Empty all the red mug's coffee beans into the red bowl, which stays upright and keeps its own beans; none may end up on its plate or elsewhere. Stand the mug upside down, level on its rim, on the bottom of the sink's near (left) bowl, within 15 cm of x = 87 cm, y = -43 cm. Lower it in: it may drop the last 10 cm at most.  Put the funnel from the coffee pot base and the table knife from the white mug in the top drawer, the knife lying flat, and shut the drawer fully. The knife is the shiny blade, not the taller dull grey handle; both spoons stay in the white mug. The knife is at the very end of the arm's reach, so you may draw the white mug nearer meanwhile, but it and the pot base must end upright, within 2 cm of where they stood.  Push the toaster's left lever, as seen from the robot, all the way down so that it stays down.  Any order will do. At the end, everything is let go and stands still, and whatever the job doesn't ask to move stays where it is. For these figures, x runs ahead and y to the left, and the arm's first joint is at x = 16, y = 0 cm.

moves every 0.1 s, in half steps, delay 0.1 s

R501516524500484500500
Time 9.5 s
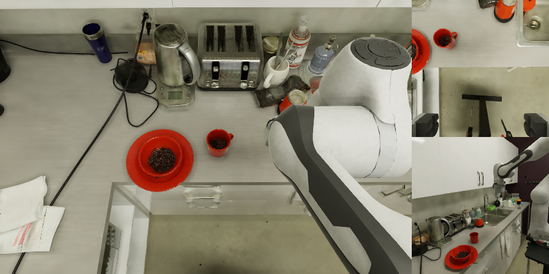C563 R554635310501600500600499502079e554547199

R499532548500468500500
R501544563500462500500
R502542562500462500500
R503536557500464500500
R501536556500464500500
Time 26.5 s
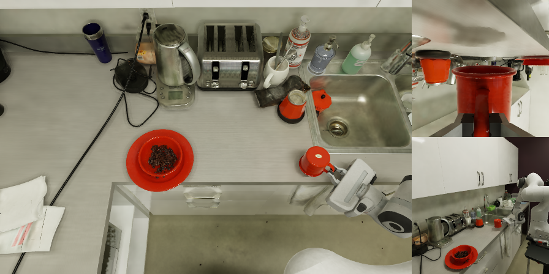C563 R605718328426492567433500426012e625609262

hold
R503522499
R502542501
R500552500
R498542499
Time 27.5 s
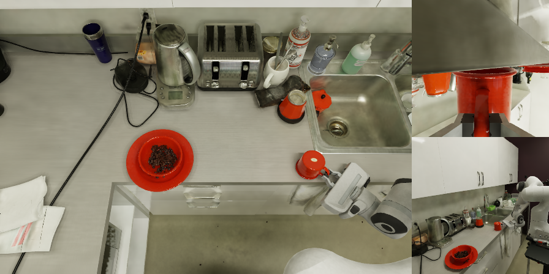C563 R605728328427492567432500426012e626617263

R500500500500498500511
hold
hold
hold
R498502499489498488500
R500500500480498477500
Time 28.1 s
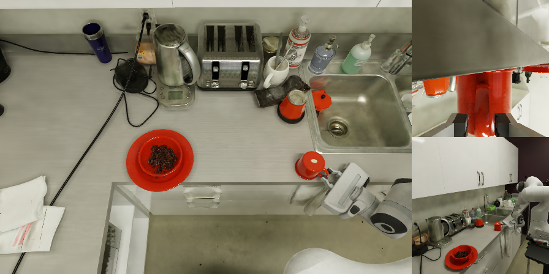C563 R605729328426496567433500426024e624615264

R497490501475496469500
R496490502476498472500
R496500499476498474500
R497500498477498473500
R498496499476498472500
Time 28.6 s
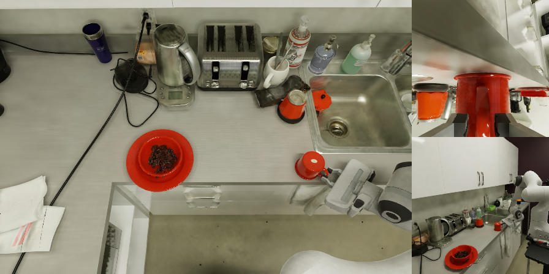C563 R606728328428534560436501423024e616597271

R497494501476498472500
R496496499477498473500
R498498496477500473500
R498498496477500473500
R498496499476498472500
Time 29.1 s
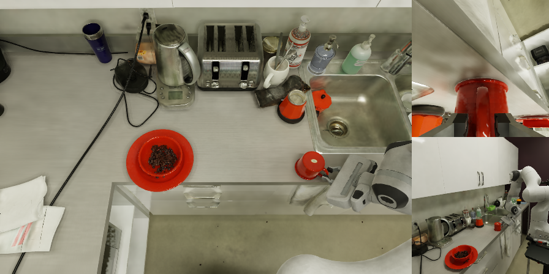C563 R605727328438560550438501422024e605586276

R497498501476500472500
R498498499476500472500
R495498497478500471500
R498496499478500471500
R498496499477502473500
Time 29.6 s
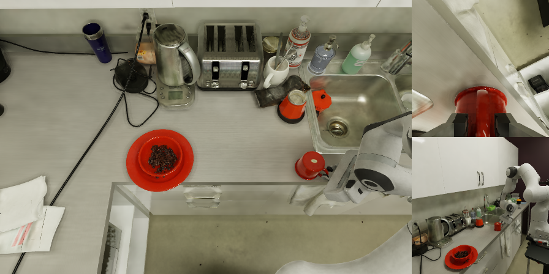C563 R605727328457584534439501421024e593579282

R498498499476500472500
R499498497476500472500
R497496498476500472500
R498496496477500473500
R501496496477500470500
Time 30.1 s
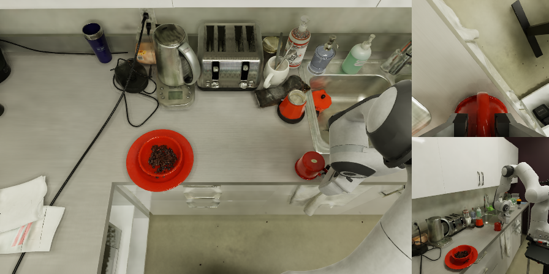C563 R605726328482597515439500421024e580577288

R501498496485500483476
R498500499495500497476
R506502494501502503488
R509502494502502501488
R497502501500500500488
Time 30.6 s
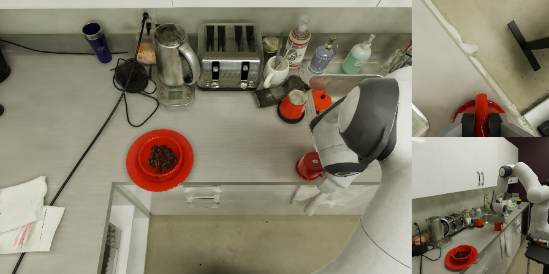C563 R606726327489599509438500421013e573577291

R494502501
hold
R504502498
R504502498
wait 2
R511480509500502500490
R517458521500504500490
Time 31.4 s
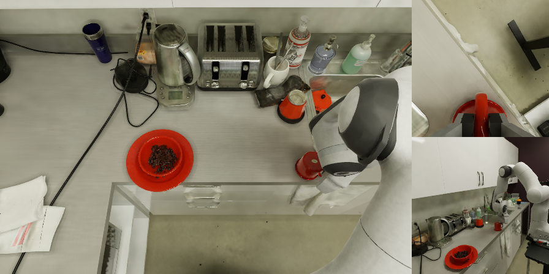C563 R606726328489599508438500422013e572577291

R528458541502514501490
R530474549500522500490
R540500551498526499490
R541502557500528500490
R540498558502528501490
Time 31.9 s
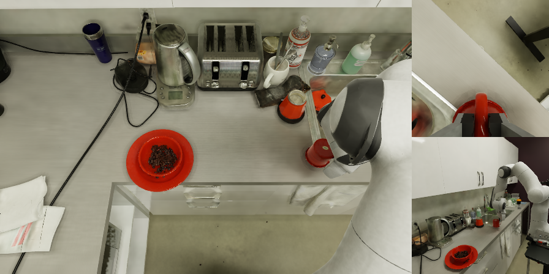C563 R616720341492599511421500438013e570579293

R541496557500528500490
R541498557498528499490
R539500560500528500490
R539500557500528500490
R543498555500528500490
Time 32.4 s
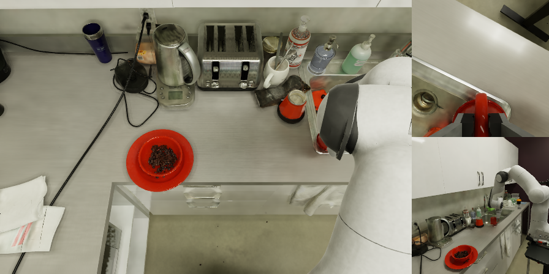C563 R628721355495599513407500462013e570588298

R540502556500524500490
R537510553500522500490
R537522546500518500490
R533526544500514500490
R531534540501510503490
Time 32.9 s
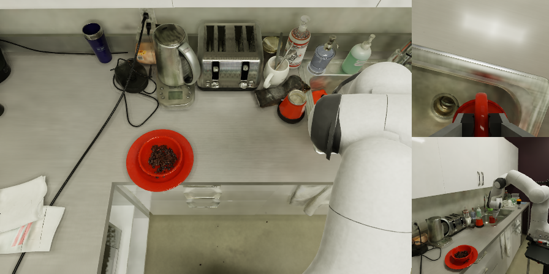C563 R637726366497599513402500478013e572600302

R529540536502506501490
R528550533
R524554533
R522554532
R525552531
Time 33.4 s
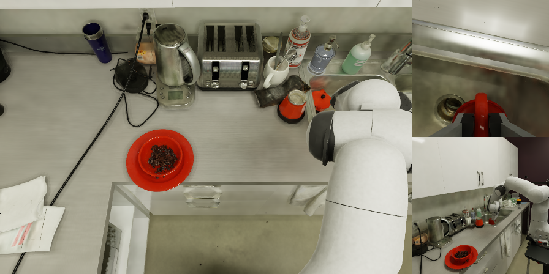C563 R643740372498599513402500481013e577617304

R521552526e513580499
R515552524e511580495
R508552517
R504548515
R504524508
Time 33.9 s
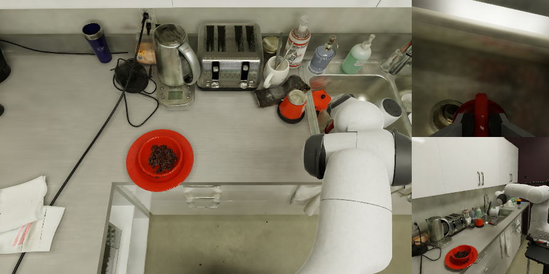C563 R647755376498599513402500481013e580635303

R502520508
R499520509
R500530507
R501518506
R503506509
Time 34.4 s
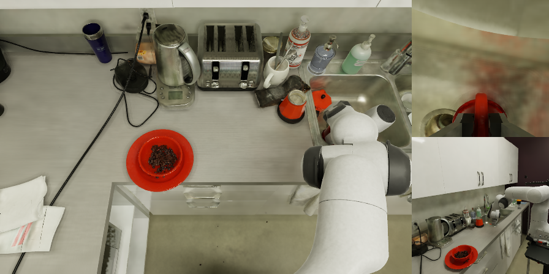C563 R647762376497599513402500481013e582644300

R501504510
R499514504
R501512506
R501508510
R502506508
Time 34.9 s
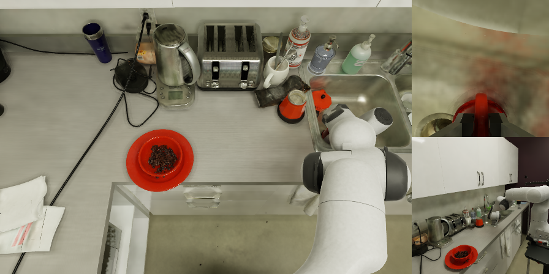C563 R647766376497599514402500481013e583649298

R501510506
R501502506
R500494507
R501492506
R501492506
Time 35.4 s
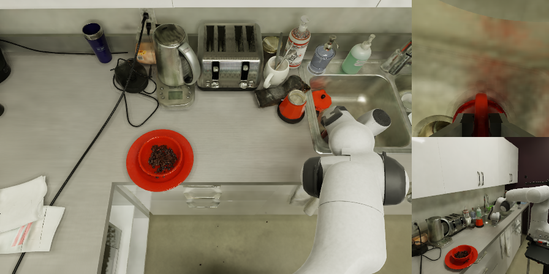C563 R647767376497599514402500481013e584651297

R499494504
R499494504
R501496503
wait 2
R500498500500500500520
R500498500500500500520
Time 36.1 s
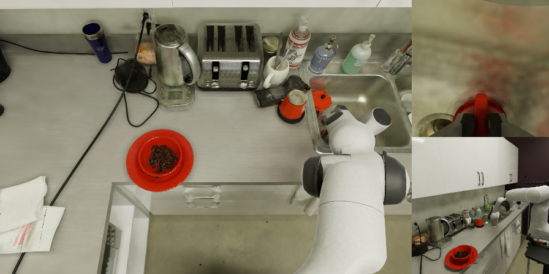C563 R647767377497599514402500481013e584651297

R500500500500500500519
hold
hold
hold
hold
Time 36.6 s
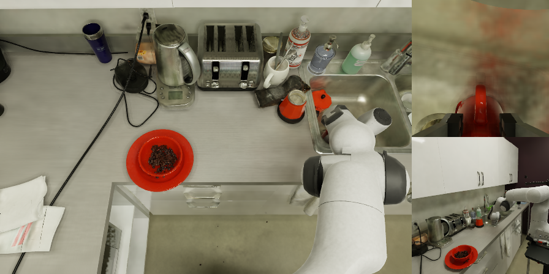C563 R647767376497599514402500481033e583646299

R499452502
R499404502
R494372498
R493382493
R496400478497492501500
R493398474497484501500
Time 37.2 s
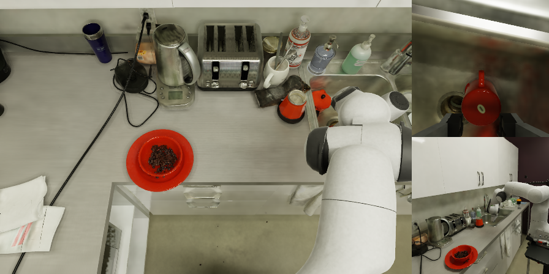C563 R647740377497599514402501478033e578621303

R489392466499474502500
R487394458499466502500
R487398451499464502500
R486396452500464500500e472400474
R484396456500464500500e471406468
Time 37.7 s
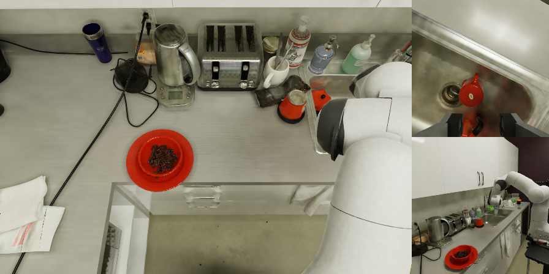C563 R645708366493599512415500447033e574594299

R484398456500464500500
R490442472499480502500
R496484488
R498514499
R498508503
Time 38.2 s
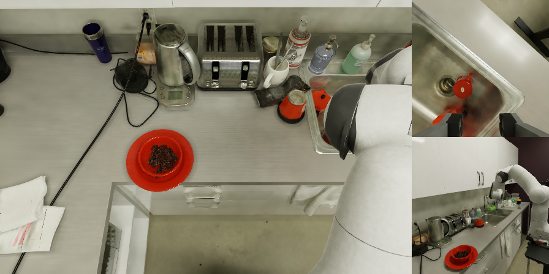C563 R643699362491599510423500437033e571582295

R501496503
hold
R499504497
hold
hold
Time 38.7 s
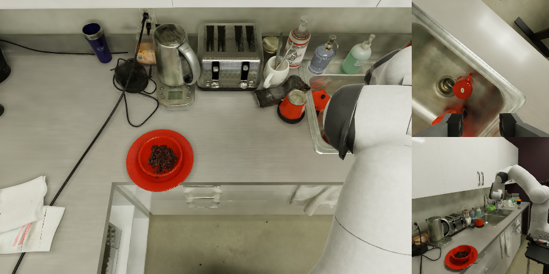C563 R643698362491599511422500437033e569583295

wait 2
R486504503498496499500e494500501
R447514510493486503500e481500504
R388528519485472504500e461498508
R337540521478458507500e443496510
R296546510472446505500e428494507
R270546488468436505500e417492502
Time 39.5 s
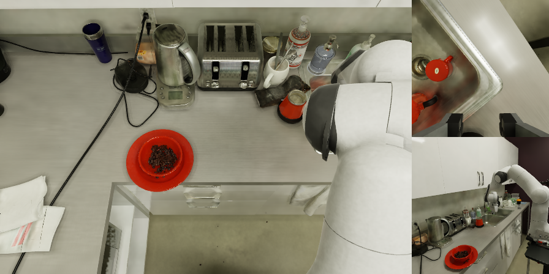C563 R610707365485598492447485416033e558583296

R250544463463426504500e407490495
R243540434460418502500e400490488
R251534405459412497500e396490479
R268526379461408490500e394488468
R292516358463404487500e395486456
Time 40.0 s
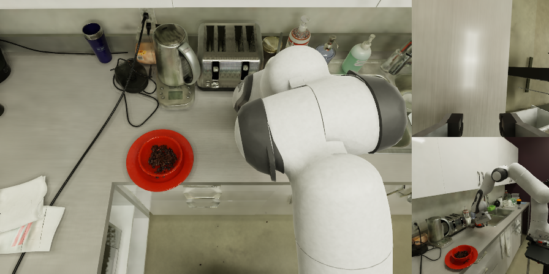C563 R536718341514585450529448420033e529581291

R323508348467402485500e400488448
R356500346469402482500e409486439
R385492351475404481500e419488434
R411488363480408479500e429488431
R434486379485414480500e440488431
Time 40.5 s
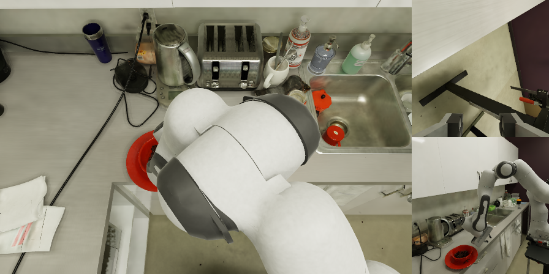C563 R503718304565567465565427479033e507579277

R450486399491422482500e451490436
R462486419493434486500e463490444
R473486439496446488500e473490453
R483490460498462492500e485492466
R491494482501478496500e492496483
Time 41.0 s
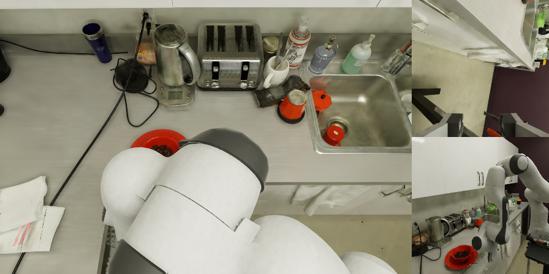C563 R493716282583556504554419521033e496577263

R498496499501492498500e501496496
R501496506
R501498506
hold
hold
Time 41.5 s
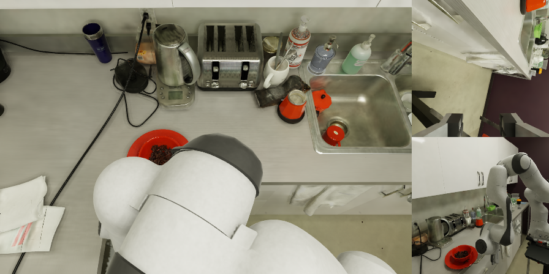C563 R493716281583556507553418522033e495577261

hold
hold
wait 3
R501522517505486496500
R500544536512472493500
R500564543517468489500
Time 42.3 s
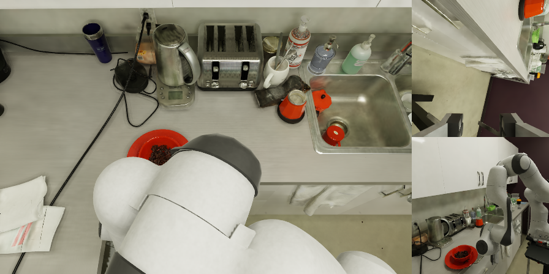C563 R493719285583553518549416524033e493580261

R498562542515468488500
R495554547514468490500
R498552547516468491500
R499556545516468491500
R497558544514468490500
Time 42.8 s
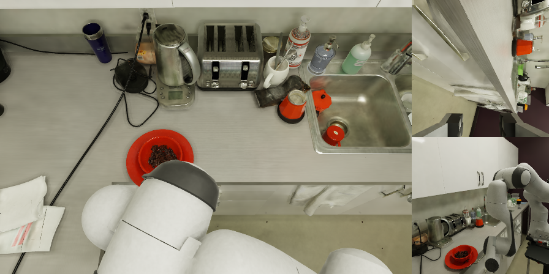C563 R493734296577541548533409525033e482597257

R494556544514468490500
R495554547514468490500
R498554547516466491495
R496554545516466491495
R496554545514466490500
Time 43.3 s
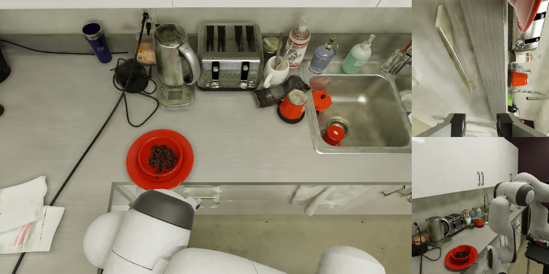C563 R492750309560525576516403520026e475619251

R494554544513468492500
R498548547513472492500
R500540543512476493500
R500522529507486497500
R502508526503492499500
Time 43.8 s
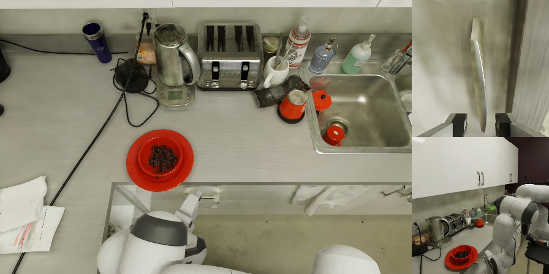C563 R493760317544516588507401514026e474634247

R503502531503496499500
R508506534504496498500
R505508518
R501502513e504502515
R500496514e505494518
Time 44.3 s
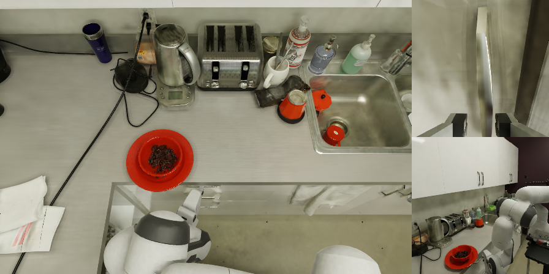C563 R494760323542514590506401512026e475637249

R507498519
R508500517
R503500514
R503500514
R503500514
